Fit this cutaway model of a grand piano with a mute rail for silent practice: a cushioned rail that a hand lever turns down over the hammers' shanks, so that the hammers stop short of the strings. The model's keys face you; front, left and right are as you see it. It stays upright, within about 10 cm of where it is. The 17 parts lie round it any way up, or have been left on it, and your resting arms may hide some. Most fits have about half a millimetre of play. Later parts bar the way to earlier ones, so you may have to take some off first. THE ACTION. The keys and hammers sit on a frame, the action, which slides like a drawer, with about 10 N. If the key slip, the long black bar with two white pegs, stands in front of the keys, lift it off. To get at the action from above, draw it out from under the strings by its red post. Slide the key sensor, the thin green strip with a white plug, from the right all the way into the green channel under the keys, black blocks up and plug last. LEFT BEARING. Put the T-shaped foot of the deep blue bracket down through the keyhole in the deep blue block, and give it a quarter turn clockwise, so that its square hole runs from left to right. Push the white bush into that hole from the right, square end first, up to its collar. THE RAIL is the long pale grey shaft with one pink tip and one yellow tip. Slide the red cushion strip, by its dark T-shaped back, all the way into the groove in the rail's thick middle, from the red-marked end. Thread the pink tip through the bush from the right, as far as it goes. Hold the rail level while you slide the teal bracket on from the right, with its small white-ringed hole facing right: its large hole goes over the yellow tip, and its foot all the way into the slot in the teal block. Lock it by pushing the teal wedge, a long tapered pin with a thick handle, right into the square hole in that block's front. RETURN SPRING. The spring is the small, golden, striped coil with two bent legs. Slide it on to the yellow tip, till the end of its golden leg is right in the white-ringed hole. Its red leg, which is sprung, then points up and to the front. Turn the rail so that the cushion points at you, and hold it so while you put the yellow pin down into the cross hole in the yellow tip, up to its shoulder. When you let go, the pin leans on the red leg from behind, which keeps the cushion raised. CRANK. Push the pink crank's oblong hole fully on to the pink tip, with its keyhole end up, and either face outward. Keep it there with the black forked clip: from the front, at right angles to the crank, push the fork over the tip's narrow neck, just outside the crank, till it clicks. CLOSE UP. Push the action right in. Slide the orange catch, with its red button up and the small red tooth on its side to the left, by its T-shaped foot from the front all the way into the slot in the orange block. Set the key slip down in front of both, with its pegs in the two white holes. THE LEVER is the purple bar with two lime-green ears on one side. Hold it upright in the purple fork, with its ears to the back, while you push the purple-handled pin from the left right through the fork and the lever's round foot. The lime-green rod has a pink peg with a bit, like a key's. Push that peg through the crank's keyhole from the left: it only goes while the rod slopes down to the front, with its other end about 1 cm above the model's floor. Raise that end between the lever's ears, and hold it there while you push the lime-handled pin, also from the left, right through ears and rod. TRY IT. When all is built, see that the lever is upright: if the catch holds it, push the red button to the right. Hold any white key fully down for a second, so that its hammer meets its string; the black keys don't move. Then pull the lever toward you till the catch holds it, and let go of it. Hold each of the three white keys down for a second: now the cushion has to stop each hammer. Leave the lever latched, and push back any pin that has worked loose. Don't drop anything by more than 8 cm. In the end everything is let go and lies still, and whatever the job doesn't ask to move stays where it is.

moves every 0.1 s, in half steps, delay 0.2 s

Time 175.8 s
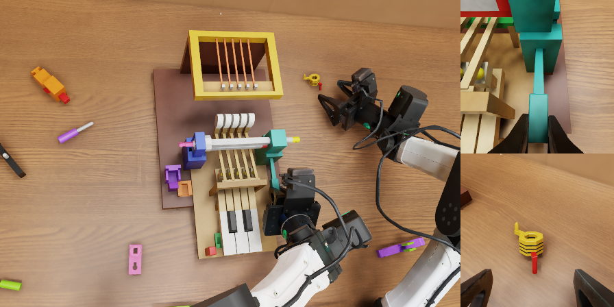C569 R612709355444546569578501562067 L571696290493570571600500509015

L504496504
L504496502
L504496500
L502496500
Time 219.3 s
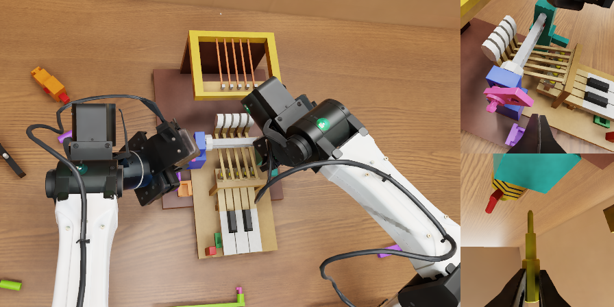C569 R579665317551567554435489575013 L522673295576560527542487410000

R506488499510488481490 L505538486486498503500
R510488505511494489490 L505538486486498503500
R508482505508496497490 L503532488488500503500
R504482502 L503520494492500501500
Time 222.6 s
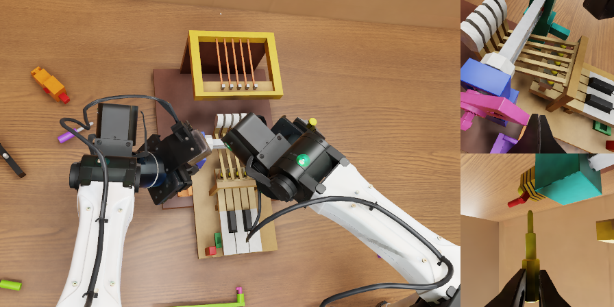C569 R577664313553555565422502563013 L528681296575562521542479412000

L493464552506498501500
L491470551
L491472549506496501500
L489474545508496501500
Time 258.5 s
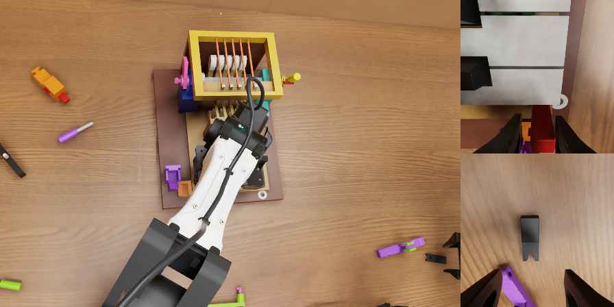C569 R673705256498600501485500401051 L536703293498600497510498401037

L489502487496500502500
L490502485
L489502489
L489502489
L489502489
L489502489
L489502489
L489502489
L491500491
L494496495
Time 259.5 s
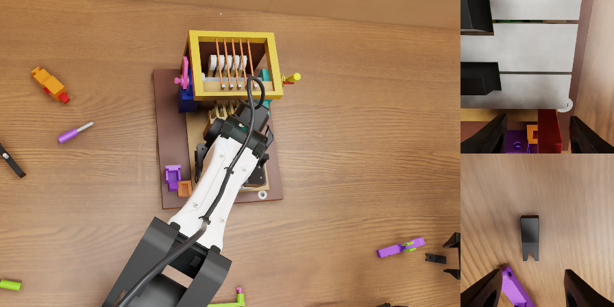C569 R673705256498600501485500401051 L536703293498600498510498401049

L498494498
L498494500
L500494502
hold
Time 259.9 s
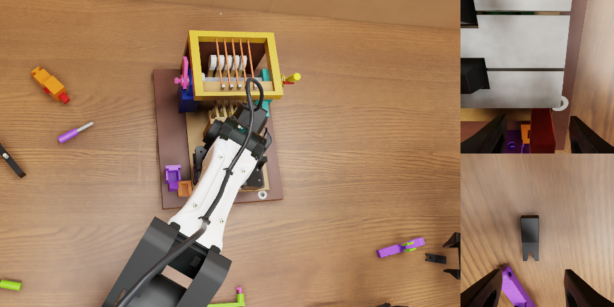C569 R673705256498600501485500401051 L536703292497600497510497401049

hold
hold
R500510500
R500522500
R498532500
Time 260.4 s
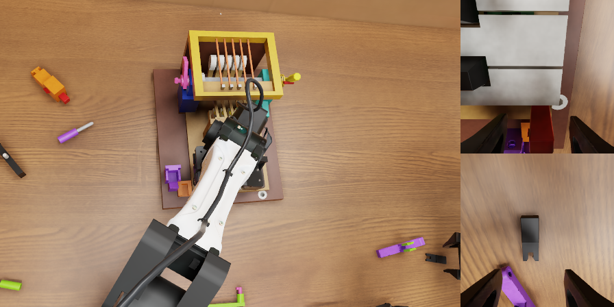C569 R674705256499600501485501401051 L536703292498600497510497401049

R494534497
R494534497
R496534500
R494534499
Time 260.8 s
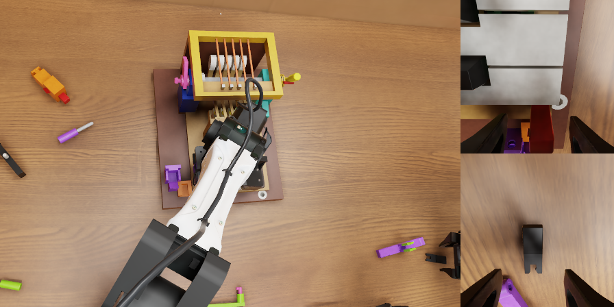C569 R674710256499600501485501401051 L536703292498600497510497401049

R494534497498500500500
R494522497
R492510497
R494504499
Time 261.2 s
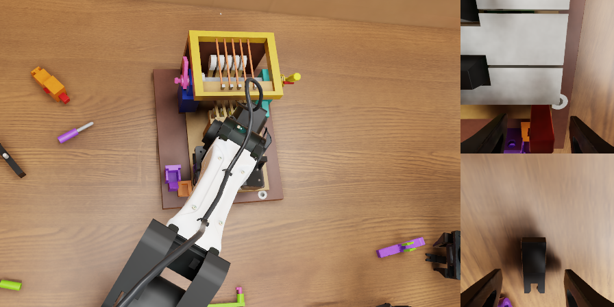C569 R674715257499600502485502401051 L536703292498600497510497401049

R496504500
R496502498
R496502498
hold
R498502498498502500460
R500500498498502500460
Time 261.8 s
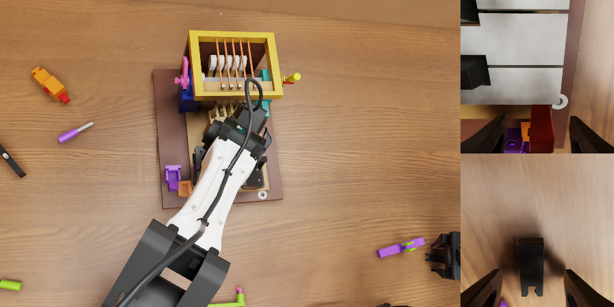C569 R674716256499600501484501401051 L536703292498600497510497401049

R500500500498500500469
R500500500500500500482
R500500500500498500483
R500500500500498500483
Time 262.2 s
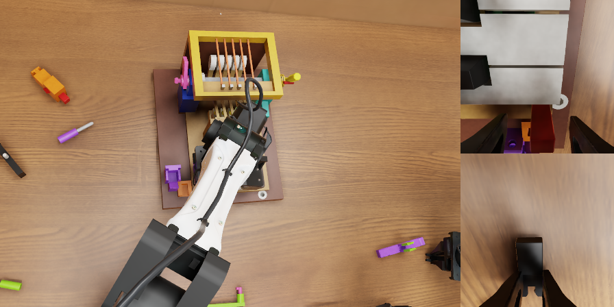C569 R674716256499600501483501401017 L536703292498600497510497401049

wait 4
R512458519507492493490 L504460504504498498500
R526416541514484485490 L507418511508498497500
R526410581524458478490 L517384512519484488500
R526416617535438471490 L525370509530468481500
R495442626535422477490 L525376491531454473500
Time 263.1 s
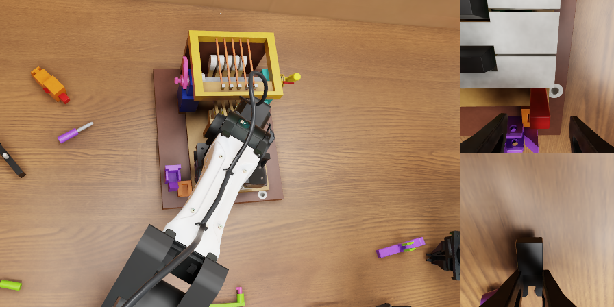C569 R674712258499600502488501401017 L536696292498600497511498401049

R481452629534416481490 L525386476529446471500
R472450630534414479490 L525388468526442462500
R468448629536414480490 L524392466522438458500
R460440629537414478490 L517398476519436450500
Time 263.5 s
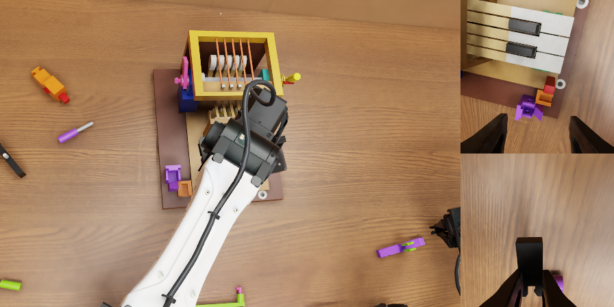C569 R671706277506598518531515406017 L539670292513597521534516407049

R456432630539414476490 L514402485516436445500
R448424629541414474490 L510408505512440441500
R441418627543414472490 L504408521511442437500
R429412621545414473490 L498408540511446435500
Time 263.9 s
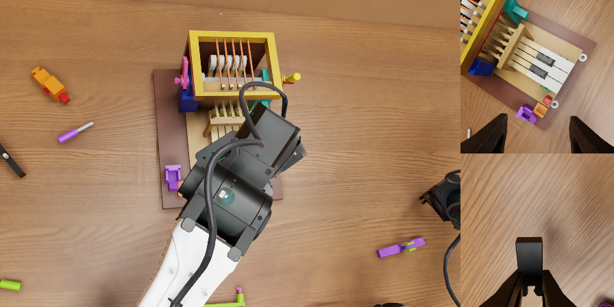C569 R665703293505595532565522427018 L541651291529587541561517422049

R423406619547414473490 L491402551511450435500
R414400612547414471490 L492400559513456435500
R406396607549414471490 L494398562513462437500
R399394598549416469490 L506442555507474454500
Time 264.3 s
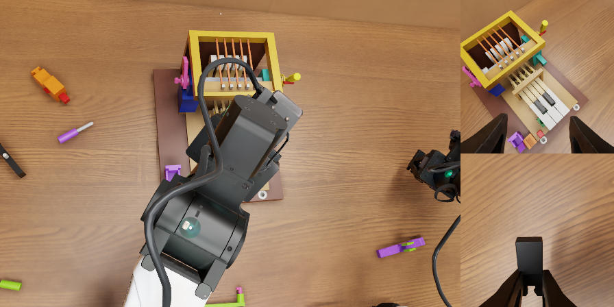C569 R653696310498587549591521465018 L540634298541568560582501443049

R394390592551416469490 L519484550499484470500
R387388579553418469490 L526520541494492483500
R384384572555420472490 L524536539491494491500
R379382562555422472490 L517532526492496495500
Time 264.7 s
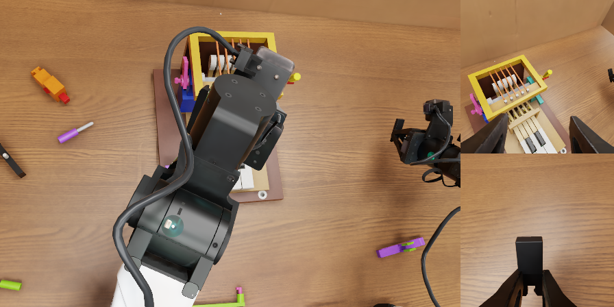C569 R636686325485576563599508514018 L541622308547552571587485453049

R376380555557422472490 L512530515492498497500
R371380543559424472490 L511526511494498499500
R370378533561426472490 L511528509494498499500
R369376521561428474490 L511528509494498499500
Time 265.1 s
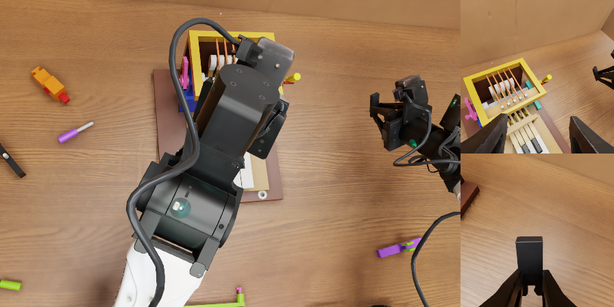C569 R617677333469564570586487550018 L541623310547552571587483454049

R368374514563428474490 L509528509492498499500
R369374504565430477490 L505530509492498501500
R368374494567432477490 L504526504494500501500
R369374482567434479490 L502514502
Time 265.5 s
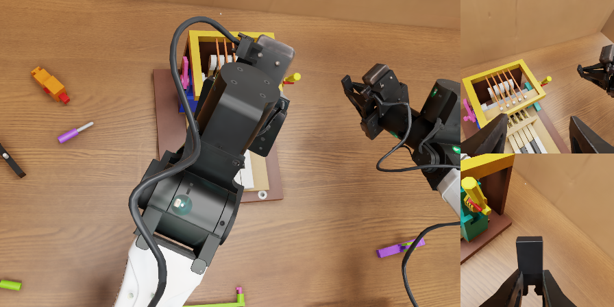C569 R599667336454553571564465568018 L542624311547552571587482455049

R370372474568434481490
R373372465570436483490
R376374455572436485490
R379374443572438485490
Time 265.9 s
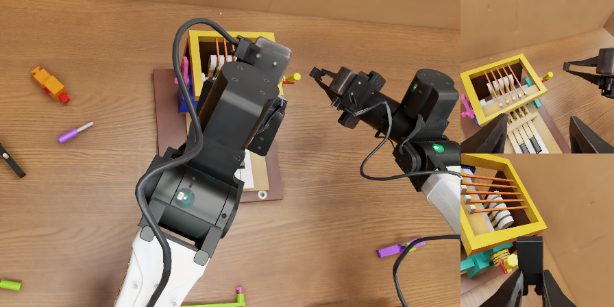C569 R579657335436540566535439571018 L542627311547554570588481456049

R382374437574440488490
R396380437569446491490
R412388439563452494490
R448410454546468499490
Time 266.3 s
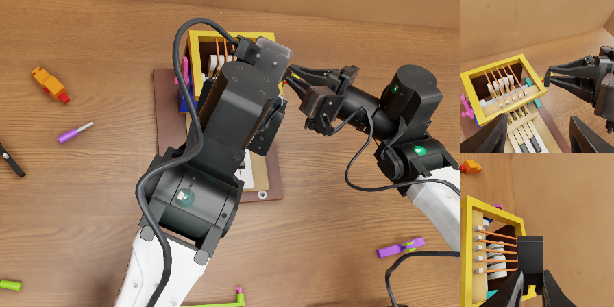C569 R559646329421528554510418556017 L542627311547554570588481456049

R475426469532480501490
R490436479522488504490
R494440481517490506490
R494440483515492506490
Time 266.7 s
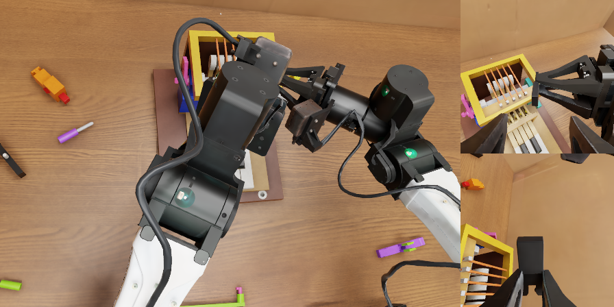C569 R551641324415523547499410543017 L542627311547554570588481456049

R494440483515492506490
R495448485514494505490
R495466489508494503490
R496488496
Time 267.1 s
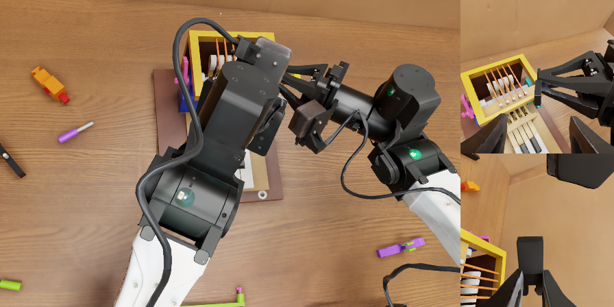C569 R551636323413519546500408538017 L542627311547554570588481456049

hold
R500510502
R500510502
R500510502
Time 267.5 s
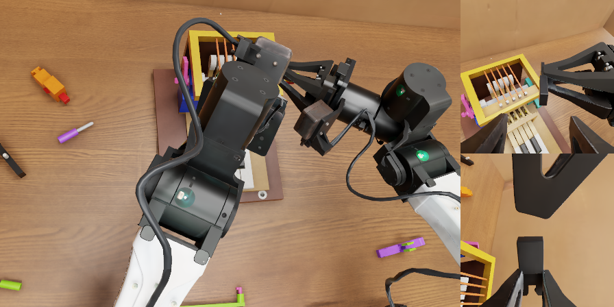C569 R550632322412516545500406535017 L542627311547554570588481456049

R500508502
R500508504
R502506504
R500506504
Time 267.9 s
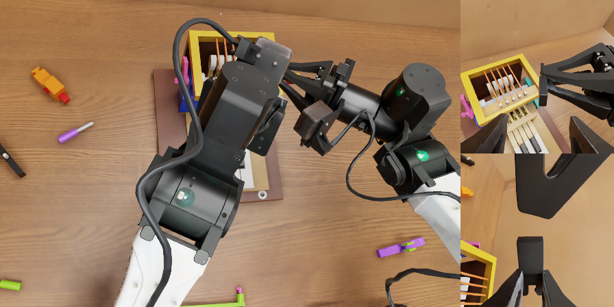C569 R550632322412517544500406535017 L542627311547554570588481456049

R500506504
R502506504
R500504504 L504498500502498502483
R500506502 L506498503502498502483
R500504502 L508498505504498502492
R502504502 L505496507504496504500
L505502513504496504500
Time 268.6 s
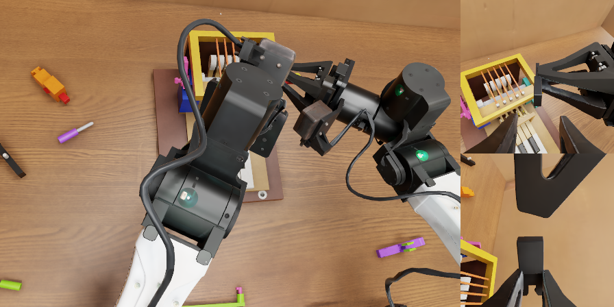C569 R550633322412517544500407536017 L544627311548554569587481454033

L506508519504494502500
L502504518504494502500
L503508514
L501512514
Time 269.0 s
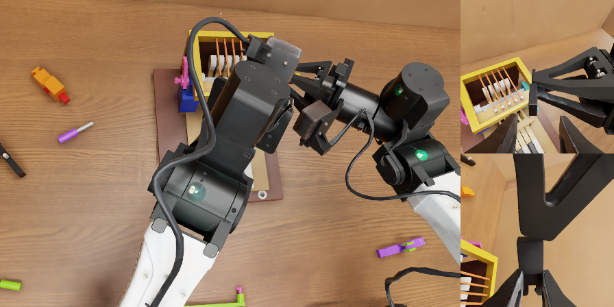C569 R550633322412517544500407536017 L546627313548553570587482454033

L502512516
L502510516
L503510514
L505512515
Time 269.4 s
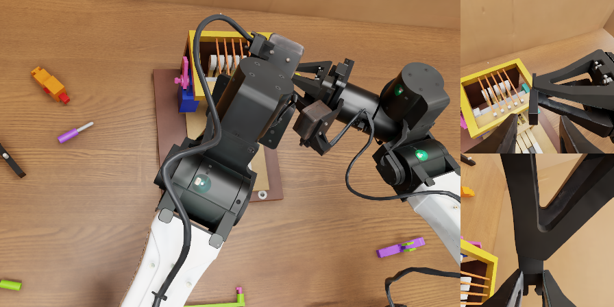C569 R550633322412517544500407536017 L547629315547553571587483454033

L503508512
L499504508
L497502506
L496498504
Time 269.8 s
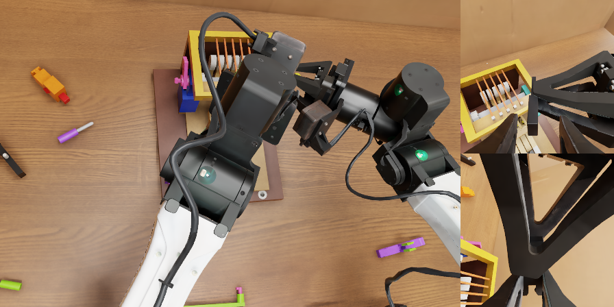C569 R550633322412517544500407536017 L548631317547553570587483454033

L496498504
L496500504
L496498504
L498498504
L498500502
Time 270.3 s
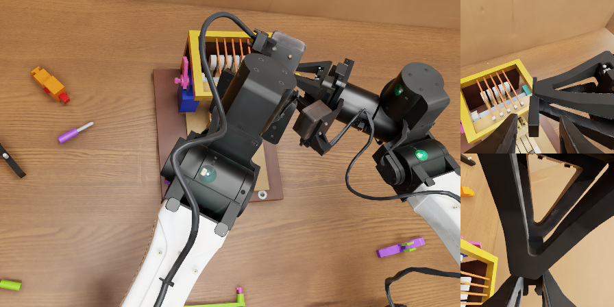C569 R550633322412517544500407536017 L548631317546553571588484455033

hold
hold
hold
hold
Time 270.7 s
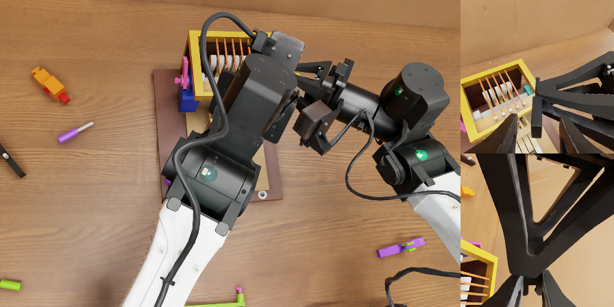C569 R550633322412517544500407536017 L547631317545553571588484456033

hold
L500498500500502500468
L500496500500502500468
L502496500500502498490
L500496500500502498493
